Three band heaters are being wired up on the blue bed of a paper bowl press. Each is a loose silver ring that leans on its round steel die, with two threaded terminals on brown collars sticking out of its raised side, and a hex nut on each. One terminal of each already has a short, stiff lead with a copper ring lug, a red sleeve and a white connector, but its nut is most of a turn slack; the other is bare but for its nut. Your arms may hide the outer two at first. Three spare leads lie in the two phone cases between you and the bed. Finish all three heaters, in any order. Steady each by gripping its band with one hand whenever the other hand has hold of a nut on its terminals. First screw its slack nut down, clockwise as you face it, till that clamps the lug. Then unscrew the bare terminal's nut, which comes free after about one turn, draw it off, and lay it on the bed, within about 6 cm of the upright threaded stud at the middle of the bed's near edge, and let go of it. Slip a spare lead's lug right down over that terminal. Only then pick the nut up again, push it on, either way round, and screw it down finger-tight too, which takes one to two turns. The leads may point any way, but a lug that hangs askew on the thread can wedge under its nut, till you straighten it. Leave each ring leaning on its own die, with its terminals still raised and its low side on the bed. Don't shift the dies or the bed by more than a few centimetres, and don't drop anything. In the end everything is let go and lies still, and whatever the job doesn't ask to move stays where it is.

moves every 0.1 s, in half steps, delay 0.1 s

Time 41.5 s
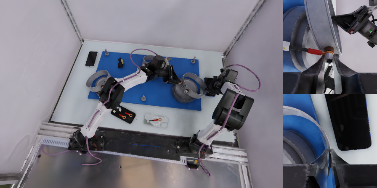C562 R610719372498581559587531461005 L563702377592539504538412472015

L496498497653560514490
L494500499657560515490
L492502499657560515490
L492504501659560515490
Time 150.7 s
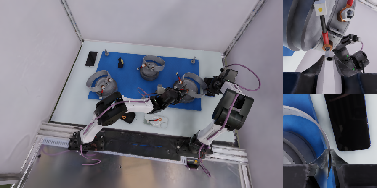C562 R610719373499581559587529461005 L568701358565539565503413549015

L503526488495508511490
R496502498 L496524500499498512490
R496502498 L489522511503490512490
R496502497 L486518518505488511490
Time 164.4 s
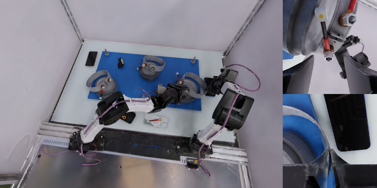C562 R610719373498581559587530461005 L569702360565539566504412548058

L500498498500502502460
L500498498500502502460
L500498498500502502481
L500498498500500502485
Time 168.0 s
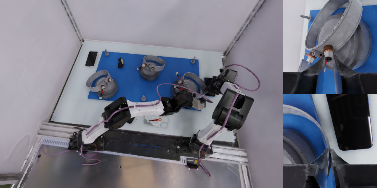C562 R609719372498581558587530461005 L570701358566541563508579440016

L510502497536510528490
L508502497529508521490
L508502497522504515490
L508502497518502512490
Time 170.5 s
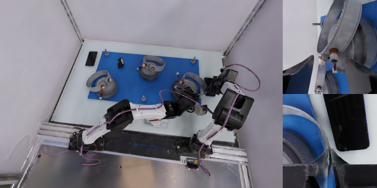C562 R610719372499581558588529461005 L573699356566536566496589455058

L488520503495496505500
R496498500 L488518501497498504500
L488516501497498506500
L484512498492496501500
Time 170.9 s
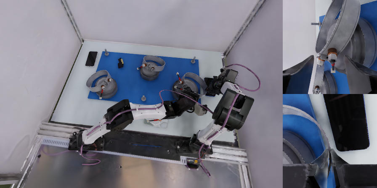C562 R610719372499581558588529461005 L573701356566538565495588454058

R496498500 L485500496489492491500
R496500500 L481490492480488480500
R496498500 L480474488474482469500
L485456492453470445500
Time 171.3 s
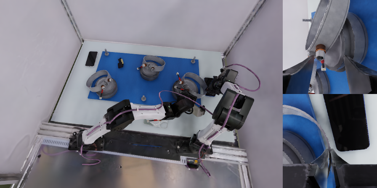C562 R610719372499581558587529461005 L570706355564542565502583444059

L491448495434460423500
L496448498421450409500
L496450502413446400500
L495450509425452412500
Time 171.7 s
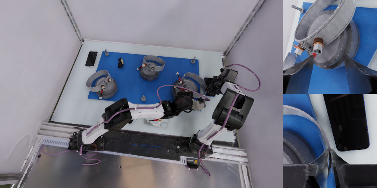C562 R610719372499581558587529461005 L569705354563542565538557427059

L495450511437460425500
L499452510450470437500
L503456506457474445500
L507460505464478452500
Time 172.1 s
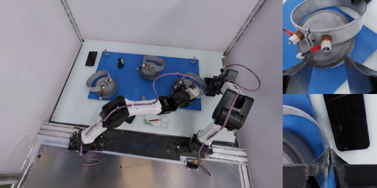C562 R610719372499581558587529461005 L567705357562542566565520426059

L513458507469482457500
L513458507478486464500
L513458510485490472500
L516458512491494479500
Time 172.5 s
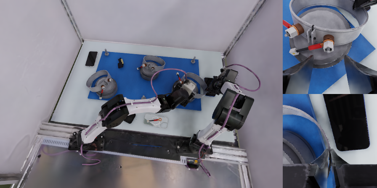C562 R610719372499581558587529461005 L568705357562543566573500431059

L518460512496498484500
L518460512501498488500
L515464510503500490500
L513472509503500494500
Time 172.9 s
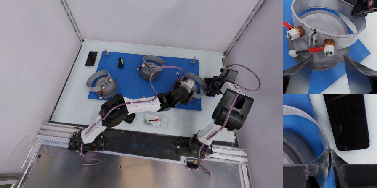C562 R610719372499581558587529461005 L569703358563541566574494433059

L511476507
L511478509
L509478509
L509482507
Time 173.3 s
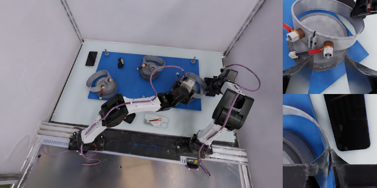C562 R610719372499581558587530461005 L570701358564540566574494433059

L505494505
hold
L500504500
L500506500
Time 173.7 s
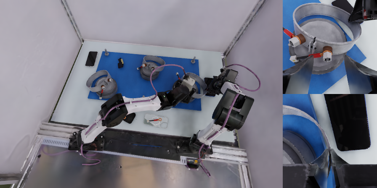C562 R610719372499581558587530461005 L571700359564539566574493433059

L500504500
hold
hold
hold
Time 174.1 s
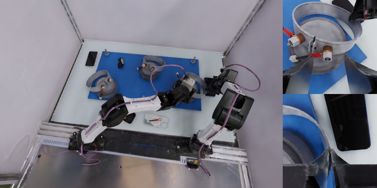C562 R610719372499581558587530461005 L571700359564539566574494433059

hold
hold
L498502500498500498460
L496502500498498496460
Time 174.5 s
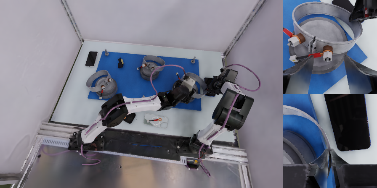C562 R610719373499581559587530461005 L571700359564539566573494432048

L496504500498498496460
L496502500498498496480
L498502498498500496485
L500502496498500496485
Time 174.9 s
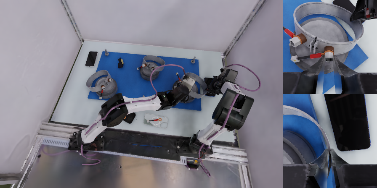C562 R610719373499581559587530461005 L570700359564539566574494433015

L501502494509506507486
L503502490518512518490
L503502490527518527490
L503500490537522536490
L501502492541524543490
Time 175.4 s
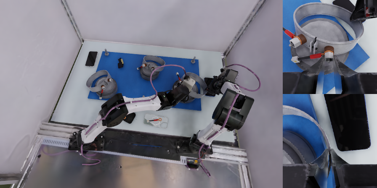C562 R610719373498581559587530461005 L570700360565538566571502429016

L501502492544524547490
L503504492546526551490
L503504492549526553490
L501506494539520544490
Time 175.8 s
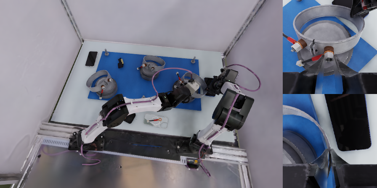C562 R610719373498581559587531460005 L571700359566538565561524425017

L499504494530514533490
L497504494521508524490
L498504496516506518490
L498504496512504517490
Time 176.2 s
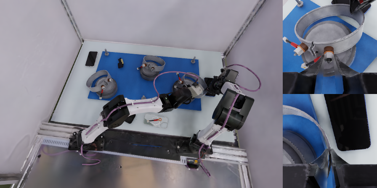C562 R610719372498581559587531461005 L571700359566538565556533424018

L498504496512502515490
L498504498510502513490
L496504498507502509490
L496502500503500506490
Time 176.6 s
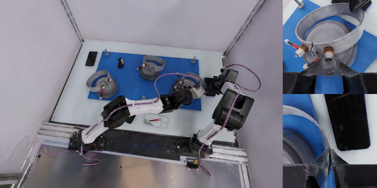C562 R610719372498581559587530461005 L571700358565538566553539425018

L496502500
L496502500
L496502500
L496502500
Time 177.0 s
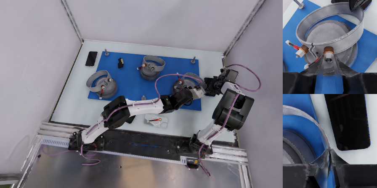C562 R610719372498581558587530461005 L571700358565538566552540425017

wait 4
L498502500498498500519
L498502500498498500519
L498502500498498500518
L506496499
L510490499499502492500
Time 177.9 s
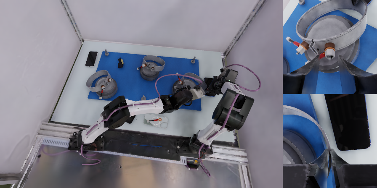C562 R610719372498581558587530461005 L569702358562541567552542426036

L512488499499502492500
L512488497499502492500
L512488497499502492500
L510490499499502492500
L508492499499502492500
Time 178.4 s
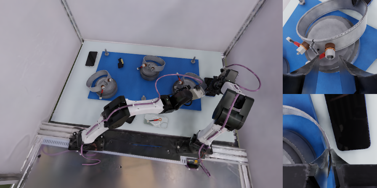C562 R610719372498581559587530461005 L570701358563540567552542426036

L508494499499502494500
L506498497
hold
hold
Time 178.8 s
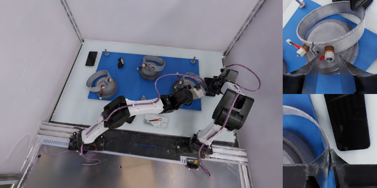C562 R610719372499581559587530461005 L571700358565538566553540425036

hold
hold
hold
L498504500
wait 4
R500502500498500500538 L491498491500500502523
R500502500498500500538 L482494484500500502523
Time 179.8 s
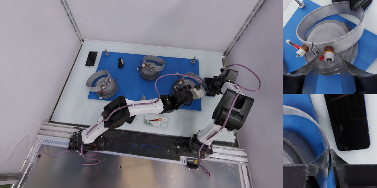C562 R610719372499581559587530461010 L571700358565538566553540425042

R506490497500502500531 L471488475500500502516
R509478493 L462476466
R513460488 L448442484492496485500
R512446484 L438410507484490468500
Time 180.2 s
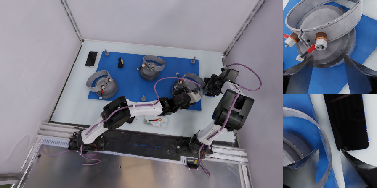C562 R611716373500580560587529461042 L566708354562545564549541423058

R503446488496492502500 L428400535479488462500
R487452493495484505500 L422408558479488462500
R473464497493476505500 L421430566480490468500
R451472512495472507500 L423452562481494474500
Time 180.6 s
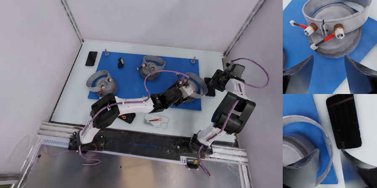C562 R614704375501578562589528463042 L553698361564542564560524424058

R434478524495468509500 L428466553483498478500
R420480536497466510500 L429466549483500478500
R415488544497468512500 L428464551485500478500
R419502548495470513500 L428460555487500477500
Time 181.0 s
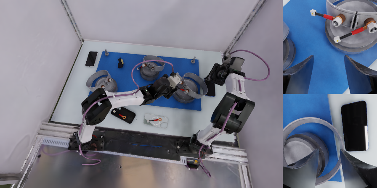C562 R606696382495576565593528475042 L543699369565544562563514424058

R419516548491474513500 L428458555489500477500
R417524550490476513500 L452462534474490465500
R418526552491478513500 L475464513458480451500
R420524552491480511500 L495464495444472438500
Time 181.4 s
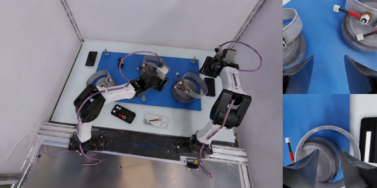C562 R594693393486574566595529487042 L534698377566544561570493429058

R420528554491482511500 L501466488436468433500
R420532556491484511500 L497466490431462430500
R422534554491484511500 L492464497431458430500
R426540553491486509500 L492462499431458428500
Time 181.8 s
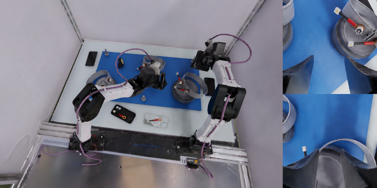C562 R584692401479573565595531495042 L535698376567544559574457448058

R428542555493486509500 L494460499429458428500
R428544555493486507500 L494458499431458428500
R426546557493486507500 L494456501431456428500
R427548561495486505500 L494458501431456428500
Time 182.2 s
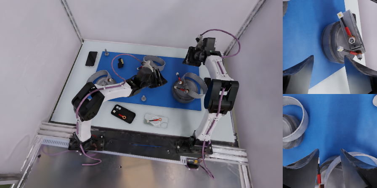C562 R572693412473571565594533503042 L535698376567545559561421490058

R429550559495486505500 L494458501431456428500
R430556557495486505500 L492458503431456428500
R430560557495484505500 L491460505431456428500
R432562556494484503500 L491460505431456428500
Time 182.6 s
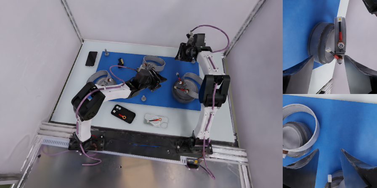C562 R562695421468570564594534510042 L536698375568545558537411525058

R432566554496484502500 L467462526447466442500
R431570547495482505500 L445466547463478456500
R433574542495480505500 L427472561476486471500
R440574535496480502500 L418476568485490478500
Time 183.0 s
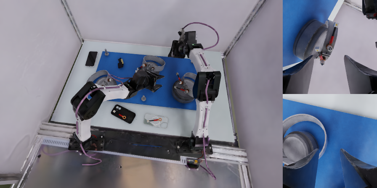C562 R553699431464567564593534517042 L530697381568544559511414550058

R449578524496482498500 L422484558488496481500
R453578514496482497500 L431490547490502483500
R463572508496484497500 L433498546488504483500
R471568508498486498500 L433508546486504486500
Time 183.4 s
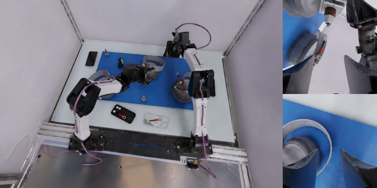C562 R546705434461568562592533522042 L518695392569541560502417556058

R480568504498490498500 L435518548484502488500
R484566504498492498500 L441526547484502488500
R486570500496492498500 L451520546486502488500
R485578494492492499500 L461508541488504485500
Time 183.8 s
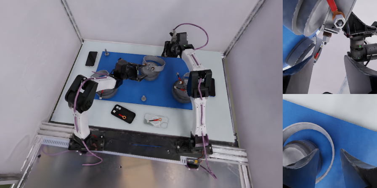C562 R544705436460565564591532524042 L508701400570543557496422563058

R487586490488492497500 L468498536492504487500
R488586487488494497500 L479492525495504489500
R490584487488494497500 L485494522495504489500
R490578487488494497500 L490496519493502491500
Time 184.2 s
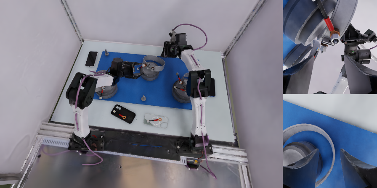C562 R543707437459565564591532525042 L503702405572542555492426567058

R493574489488494497500 L490500521493502491500
R493574489488494497500 L488500520493500491500
R493574489488494497500 L486502520491500491500
R491572489490494499500 L486502520491500491500
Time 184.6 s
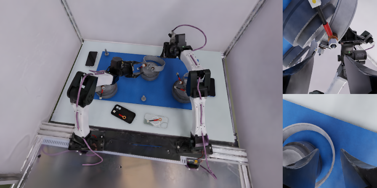C562 R543709436459566564591532525042 L503704407573542554489429570058

R491568489490494499500 L486500520493500491500
R491566489490494499500 L490498515495500495500
R492568487490494499500 L491496509
R492568485488494497500 L495492507
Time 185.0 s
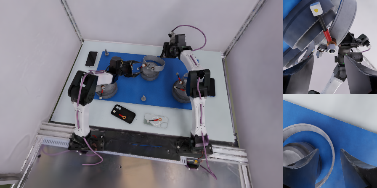C562 R543709437459565564591532525042 L502705409574542554486432572058

R492570485488494497500 L495492505
R492568485488494497500 L495492505
R494564485488494499500 L495494505
R496548486492496499500 L495494505
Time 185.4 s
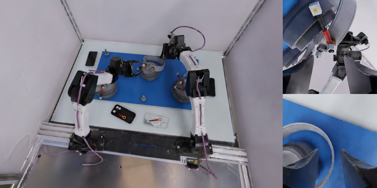C562 R542715436459568561591532525042 L502704409574541553486432572058

R497520492 L494498503
R498494500
R497480508506498501500 L500504498
R497480506 L502504498
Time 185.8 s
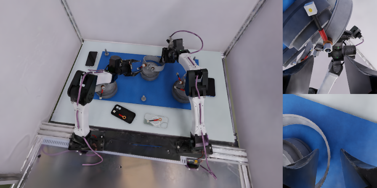C562 R542719434459570559591533525042 L501703410574540553486432571058

R498482504 L502504498
R498484504
R498484504
R500484504
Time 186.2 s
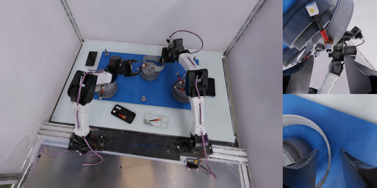C562 R542719435459569559591533525042 L501703410574541553486432572058

R498484504
R498484504
R498486504
R500486504
R500490502
R500492500
R500494500
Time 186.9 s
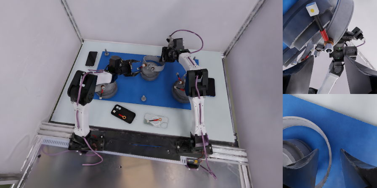C562 R542718435458569560591533526042 L501703410574541553486432572058

R500494500
R506494501500500500460 L508502501500502500500
R508496501500502500460 L516504502
R510498501500502500473 L517504504
R510500499 L517504504498502498500
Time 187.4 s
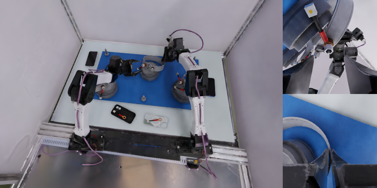C562 R542718435458568560591533526005 L501704411574541553486432572058

R508500499 L519504506
R506502497 L517502506
R504500498 L517504506
R504500498 L515504504
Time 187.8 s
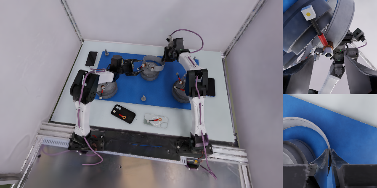C562 R542718435458568560591533526005 L504704412575540552487431572058

R504502498 L510504503
R504502498 L506502501
R504502498
hold
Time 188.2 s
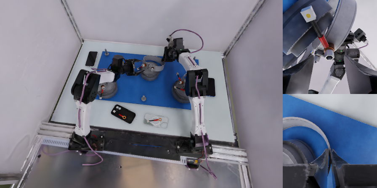C562 R542718435458568560591533526005 L505705412575540552487432572058

hold
hold
hold
hold
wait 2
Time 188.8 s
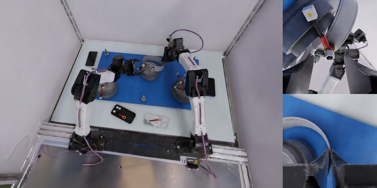C562 R542718435458568560591533526005 L505705412575541552487433573058

hold
hold
hold
L500498502533518520460
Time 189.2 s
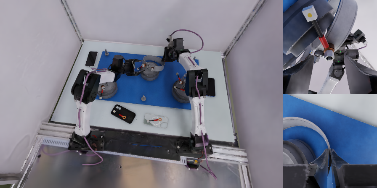C562 R542718435458568560591533526005 L505705412575541552486433573058

L500498502561532541460
L495498505559530539460
L490504501542522529480
L490502501524512515483
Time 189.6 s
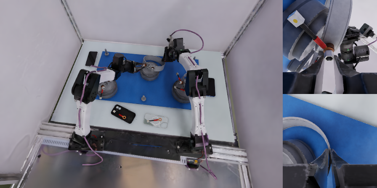C562 R542718435458568560591533526005 L506705412575541552505418558017

L490502503513508509484
L494502501520512514483
L500502500531518520490
L498502500546526531490
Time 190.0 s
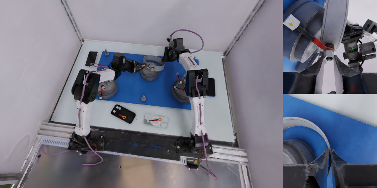C562 R542718435458568560591533526005 L506705412575541552512415551017

L498500500559532539490
L498500500568536544490
L498498500572538548490
L498498500574538549490
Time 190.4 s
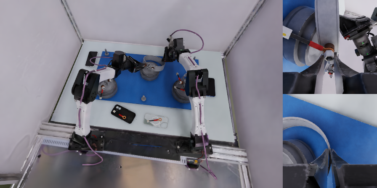C562 R542718435458568560591533526005 L506705412575541552533409525017

L498496500574538549490
L494496503577538551490
L494494503577538551490
L494494501577538553490
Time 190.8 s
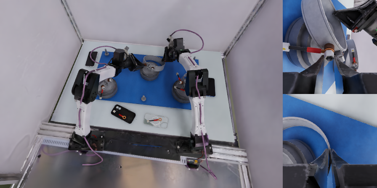C562 R543718435459568560591533525005 L506705413576540551553416488017

L496492498579536553490
R498500496 L494492499579536555490
R496500497 L496490498579536555490
R498500496 L496490497577536555490
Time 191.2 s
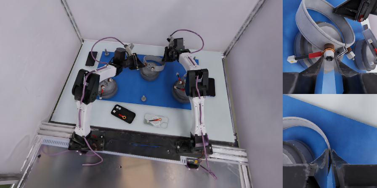C562 R543718436459568561591533525005 L506705413576540551564443449017

R498500496 L496490497577536555490
R498500498 L496490497577536555490
R496500497 L496490497577536555490
R496500498 L498488496579536553490
